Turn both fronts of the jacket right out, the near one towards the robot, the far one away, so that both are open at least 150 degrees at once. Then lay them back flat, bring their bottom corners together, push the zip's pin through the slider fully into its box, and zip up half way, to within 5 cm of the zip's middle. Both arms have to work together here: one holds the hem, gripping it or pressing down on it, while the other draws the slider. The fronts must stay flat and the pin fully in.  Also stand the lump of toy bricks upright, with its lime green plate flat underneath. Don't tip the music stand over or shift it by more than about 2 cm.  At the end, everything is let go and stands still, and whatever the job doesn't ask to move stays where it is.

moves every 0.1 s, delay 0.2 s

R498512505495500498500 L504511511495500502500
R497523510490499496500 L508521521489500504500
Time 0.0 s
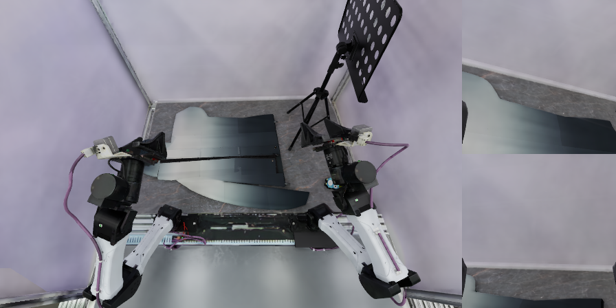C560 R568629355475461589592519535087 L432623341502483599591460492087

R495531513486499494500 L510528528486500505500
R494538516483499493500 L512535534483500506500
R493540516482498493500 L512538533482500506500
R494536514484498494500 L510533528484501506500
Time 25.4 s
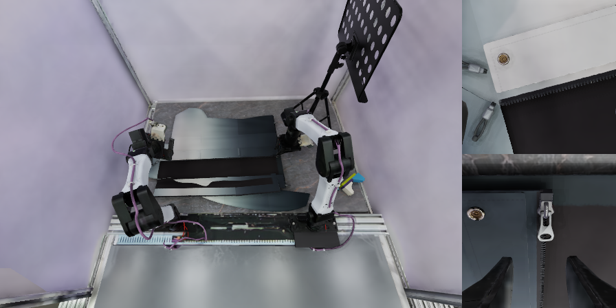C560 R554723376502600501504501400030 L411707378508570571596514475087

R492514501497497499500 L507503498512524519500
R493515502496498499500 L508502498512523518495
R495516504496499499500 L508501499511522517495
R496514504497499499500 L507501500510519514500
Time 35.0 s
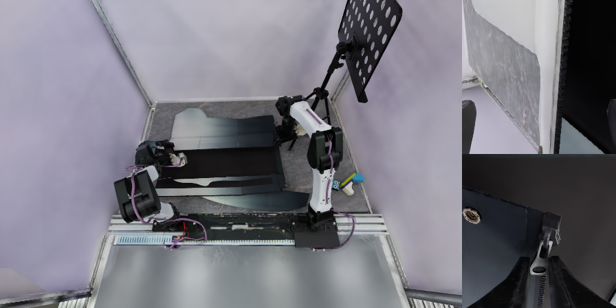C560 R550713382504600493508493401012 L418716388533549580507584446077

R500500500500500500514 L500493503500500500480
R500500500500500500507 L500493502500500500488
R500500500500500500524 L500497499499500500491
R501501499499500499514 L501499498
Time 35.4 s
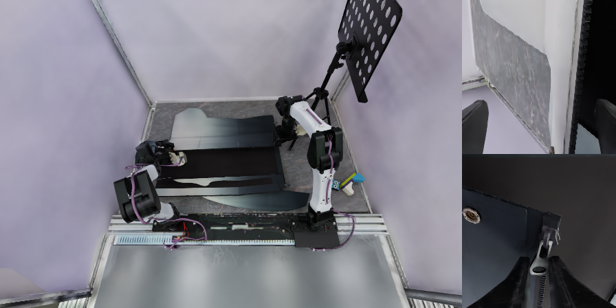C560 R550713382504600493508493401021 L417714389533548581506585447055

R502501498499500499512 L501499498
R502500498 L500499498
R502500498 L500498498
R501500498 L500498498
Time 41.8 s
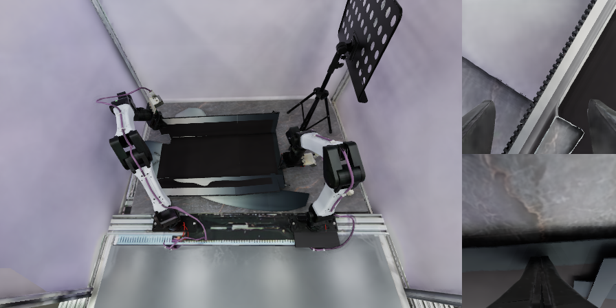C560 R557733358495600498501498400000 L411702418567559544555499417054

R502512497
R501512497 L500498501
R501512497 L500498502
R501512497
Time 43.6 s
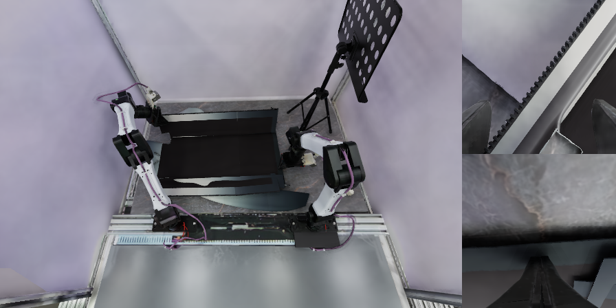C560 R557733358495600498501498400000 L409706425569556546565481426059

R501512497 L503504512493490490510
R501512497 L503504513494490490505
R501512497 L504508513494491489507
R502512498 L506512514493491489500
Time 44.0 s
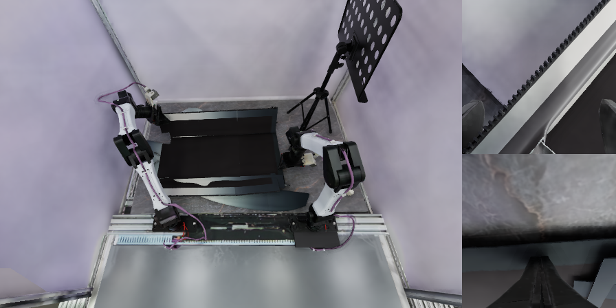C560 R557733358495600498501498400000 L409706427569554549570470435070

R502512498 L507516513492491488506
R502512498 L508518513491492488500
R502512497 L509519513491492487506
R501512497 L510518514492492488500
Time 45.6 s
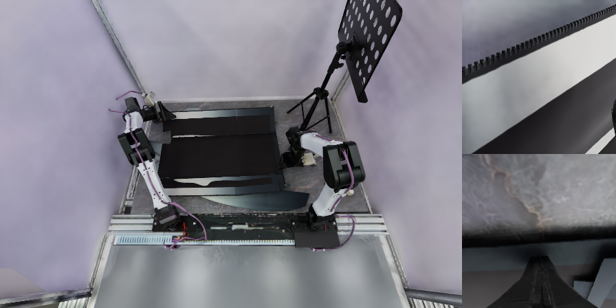C560 R557733358495600498501498400000 L409721440567544560569433473082

R502512498 L502514507496495499500
R502512497 L501515507496495500500
R501512497 L500517508496495500500
R501512497 L500518508496495501500
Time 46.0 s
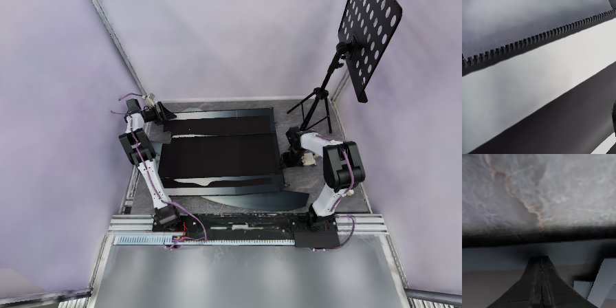C560 R557733358495600498501498400000 L409723441566544561567429479082

R501512497 L500515506497496501500
R502512498 L500510506499497502500
R502512498 L501505506500498503500
R502512498 L501504506501498503500
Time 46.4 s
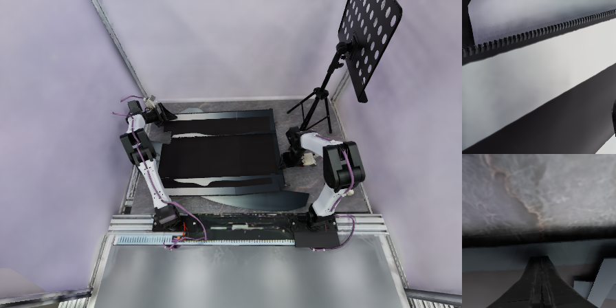C560 R557733358495600498501498400000 L408727441565545561566427484082

R502512498 L501504505501498503500
R502512498 L501504505501499503500
R502512497 L501504504501499503500
R501512497 L501504502
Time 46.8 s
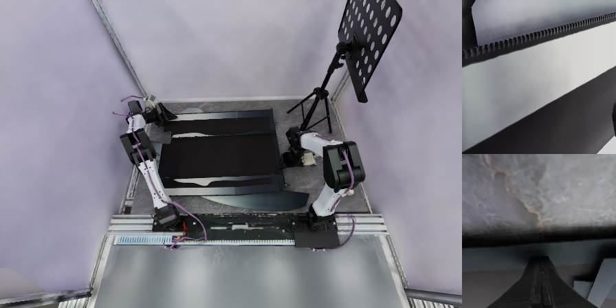C560 R557733358495600498501498400000 L408727442564546562567427484082

R501512497 L501503501
R501512497 L501502500
R502512498
R502512498
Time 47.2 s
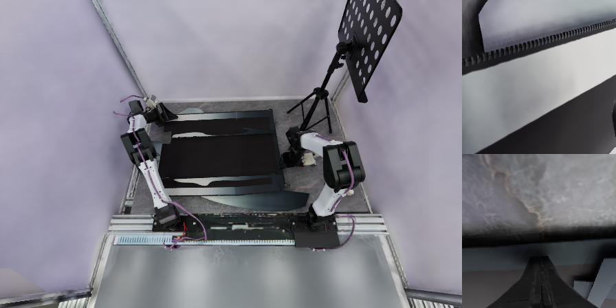C560 R557733358495600498501498400000 L408728443562547563569429485082

R502512498
R502512497 L502493498503503500500
R502512498 L502486498505506501500
R502512498 L503481496507509502500
R501512497 L504476494510511503500
R501512497 L504472492510512504500
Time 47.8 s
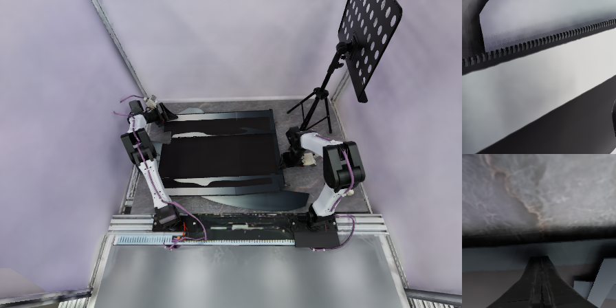C560 R557733358495600498501498400000 L408728443563547562569430483082

R501512497 L504471490510513505500
R502512498 L503465487510513505500
R502512498 L503462486511514506500
R502512498 L502464485511513506500
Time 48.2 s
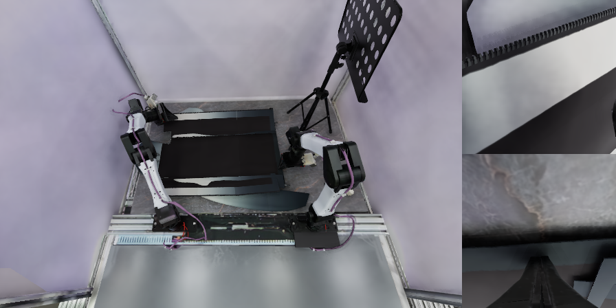C560 R557733358495600498501498400000 L409725441565547559572435473082

R502512498 L502461485511513506500
R502512497 L502460484511513506495
R502512497 L501457484511513507495
R501512497 L501458483512513507493
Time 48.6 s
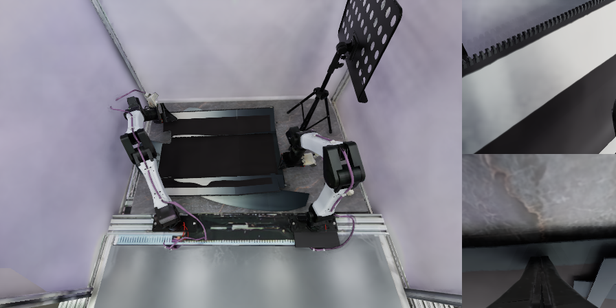C560 R557733358495600498501498400000 L409722439567550555573443463082

R502512497 L501459483512513508500
R502512497 L500461482512512508494
R502512498 L499458481512512509500
R501512497 L499457481512511509493
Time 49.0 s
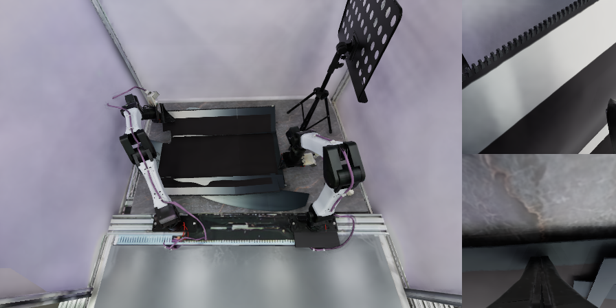C560 R557733358495600498501498400000 L409719436568552552573452452075

R501512497 L499457481512511510500
R502512498 L499459482513511510492
R502512498 L499461483512512510495
R502512498 L498464483512512509491
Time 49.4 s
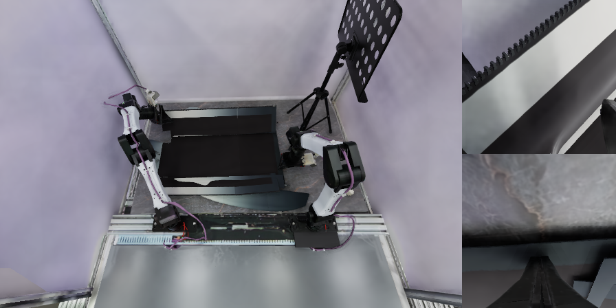C560 R557733358495600498501498400000 L408714432569553549572461442067

R501512498 L497467482511512509494
R501512497 L496472480511511509493
R502512498 L496474479510511509500
R502512498 L496472478511511510495
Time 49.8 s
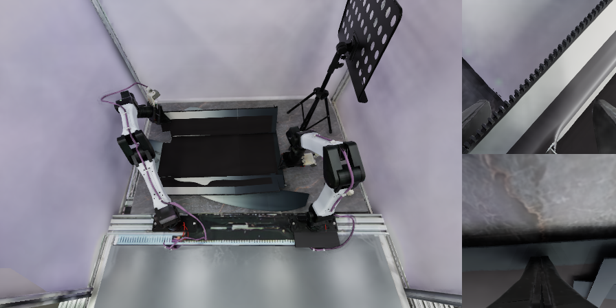C560 R557733358495600498501498400000 L409710429570555546567472431059

R502512497 L497472477511511509500
R501512497 L496475476510511510500
R501512497 L495477476510510510500
R502512498 L494480476511509511500
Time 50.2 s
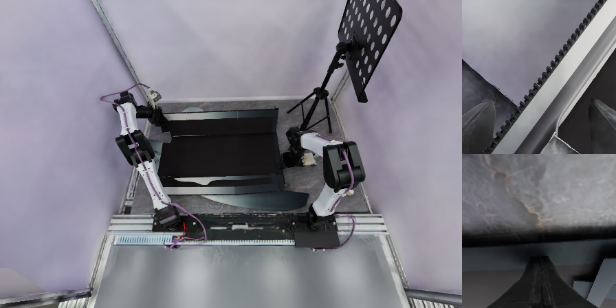C560 R557733358495600498501498400000 L410707426570556543561483423054

R502512498 L493482474512508512500
R502512498 L492481475514508513500
R502512497 L490479479517508515500
R501512497 L490480482518508515500
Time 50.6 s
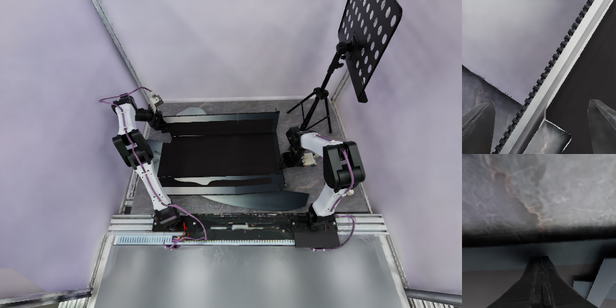C560 R557733358495600498501498400000 L411707418570559540555492417054

R501512497 L490483482518508515500
R502512498 L490486482517507515500
R502512498 L490487482517507515500
R502512498 L490488482519507517500
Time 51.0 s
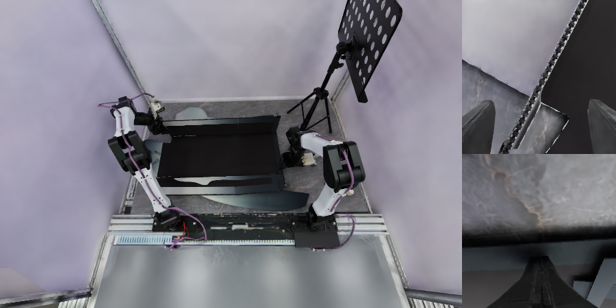C560 R557733358495600498501498400000 L412705412566562543548509413054

R501512497 L490488483521507519500
R502512497 L491490483523507521500
R502512498 L491490485524506522500
R502512498 L490491486525506523500
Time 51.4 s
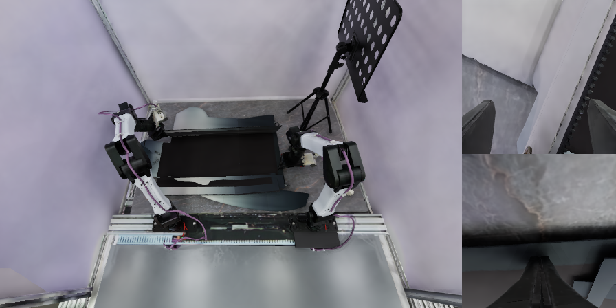C560 R557733358495600498501498400000 L413706405561564547539527412054

R501512497 L490492488525506523500
R501512497 L490493489525505522500
R502512498 L490494490524503521500
R502512498 L490496491523502519500
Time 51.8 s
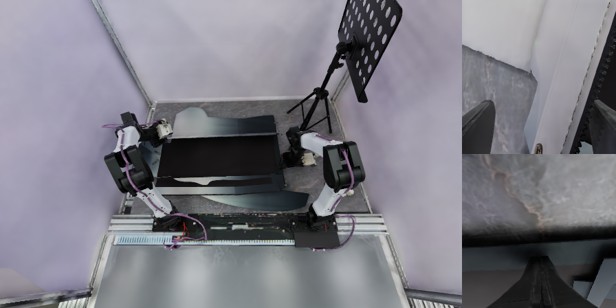C560 R557733358495600498501498400000 L414707398553565555527549417054

R502512498 L489496492522501517500
R501512497 L489496494522500516500
R502512497 L488497494521499516500
R502512498 L489496494520498515500
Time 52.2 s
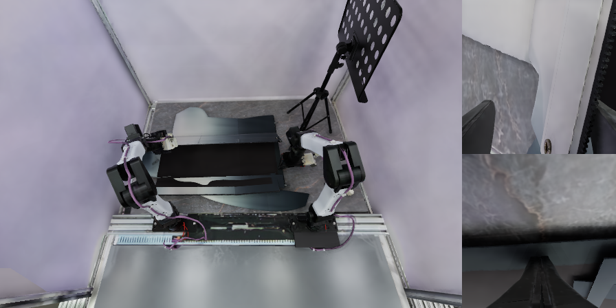C560 R557733358495600498501498400000 L415710392546561564517565426054

R502512498 L488495496520497514500
R501512498 L488495497519496512500
R501512497 L488496498517496510500
R502512497 L487498498516495509500
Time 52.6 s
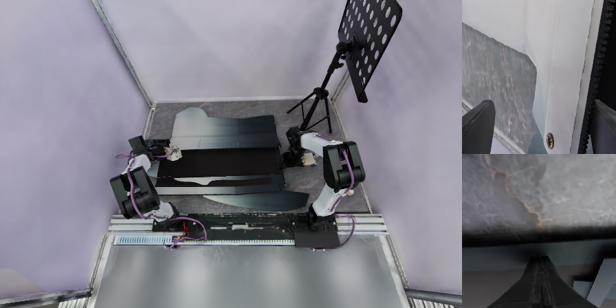C560 R557733358495600498501498400000 L416714388540556573510576436054

R502512498 L487500497516495509500
R502512498 L485502497512493508500
R502512498 L484502498509491507500
R502512497 L481503497503488505500
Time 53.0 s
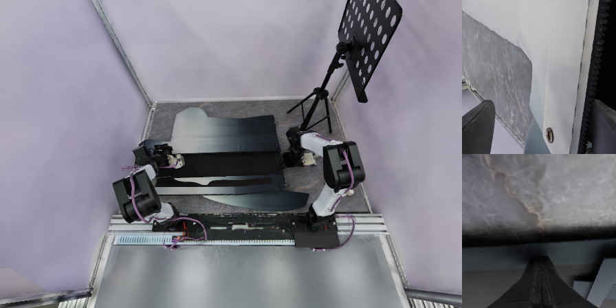C560 R557733358495600498501498400000 L416719384535551579507582444054

R501512497 L480508493497486503500
R501512497 L481506483496489502500
R502512497 L482502473497492502500
R502512498 L488483465499494501500
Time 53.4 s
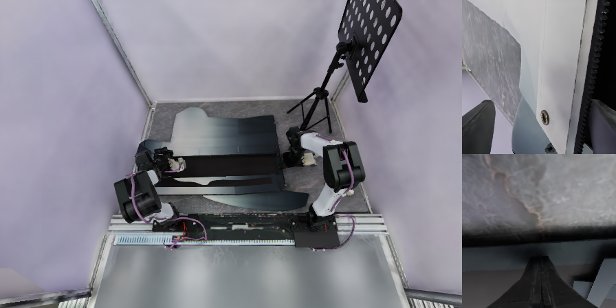C560 R557733358495600498501498400000 L413722382527552581509583444054

R502512498 L495467462499497501500
R501512498 L513470462495499501506
R501512497 L526484460489501501506
R502512497 L531500461484500501505
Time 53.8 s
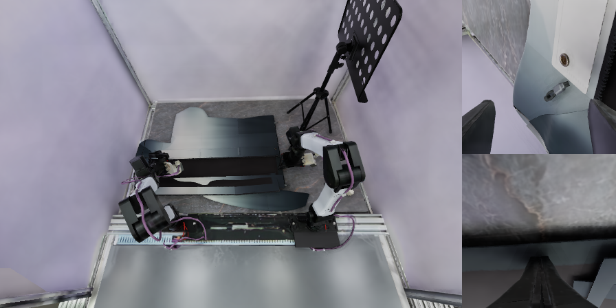C560 R557733358495600498501498400000 L410712373519549585509585449055

R502512498 L531511460480498502508
R502512498 L528514459479495503507
R502512497 L526514457479492504505
R502512497 L514512466483491503500
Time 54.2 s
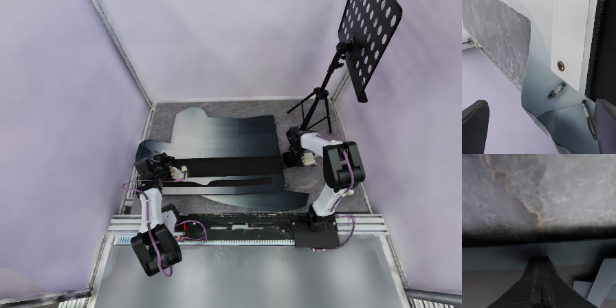C560 R557733358495600498501498400000 L423710364522557579502581441066

R501512498 L510510465483489504507
R502512498 L509508465483487505507
R502512497 L517505462483489507505
R502512498 L509499470488489506500
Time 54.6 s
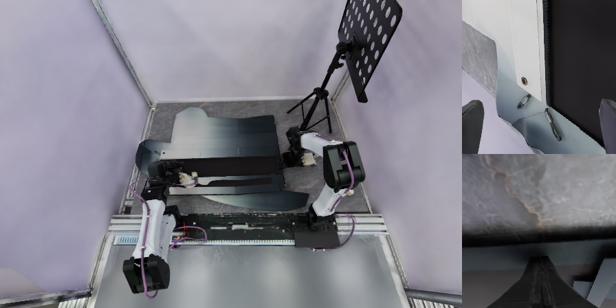C560 R557733358495600498501498400000 L432714355519568570499572430072

R502512497 L502498471489484507507
R502512497 L500498470489482508507
R501512497 L510496468489485508506
R501512497 L505495475492485507500
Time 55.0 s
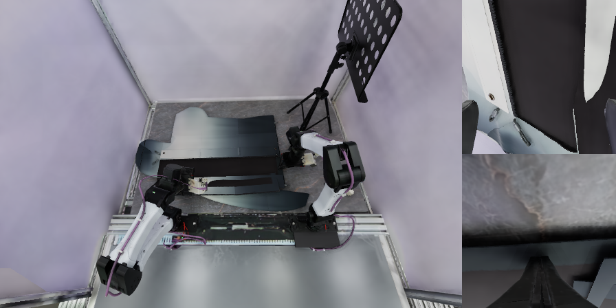C560 R557733358495600498501498400000 L442716346516577561493563422078

R502512497 L497494480494482507507
R502512498 L495493484496482506507
R502512498 L499490486497486505505
R502512498 L501490488498488504500
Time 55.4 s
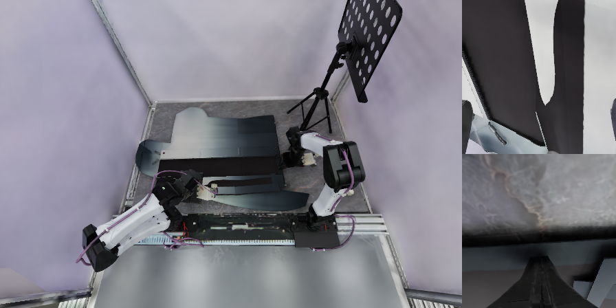C560 R557733358495600498501498400000 L448717338509585553492553416085

R501512497 L499491491499489503500
R501512497 L498490494500491502500
R502512497 L498490496501492502500
R502512498 L499489497501493502500
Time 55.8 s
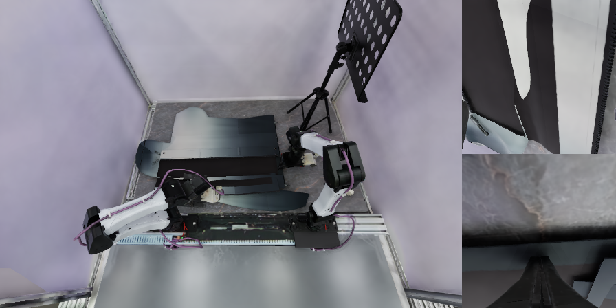C560 R557733358495600498501498400000 L450718334504587549494549413086

R502512498 L500490497501494503500
R502512497 L500490497501494503500
R502512498 L498490499501495503500
R502512497 L496489502502495502500
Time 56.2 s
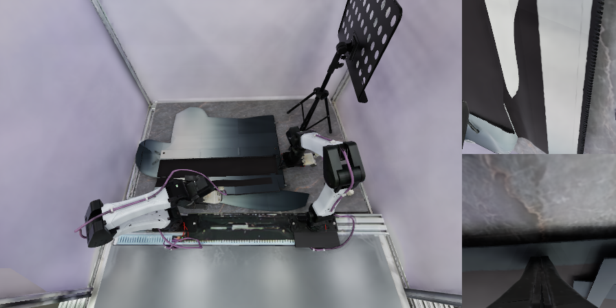C560 R557733358495600498501498400000 L452718331503588547496547412086

R502512497 L495489504503496502500
R501512497 L495488505503496501500
R501512497 L495489505503497502500
R502512498 L495489505503497502500
